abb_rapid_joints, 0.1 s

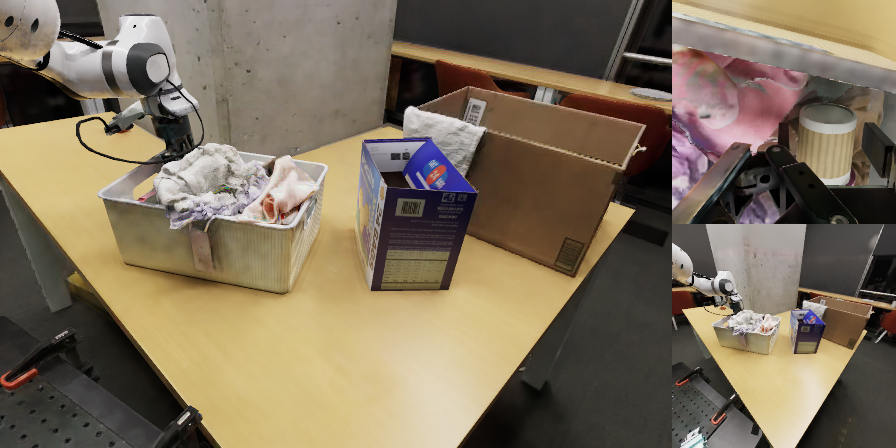R joints 29 61 -9 -57 2 121 81, 739 306 109, 11 -7 -99, 83 56 5, 57. Camera 166 -428 543, 74 43 -52, 53 -85 6
MoveAbsJ [29.2,60.9,-8.6,-57.4,1.6,120.9,80.5], vmax, fine, tool0;
g_MoveTo 57.5;

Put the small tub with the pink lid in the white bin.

MoveAbsJ [29.3,60.4,-8.6,-58.0,1.6,121.0,80.6], vmax, fine, tool0;
g_MoveTo 57.3;
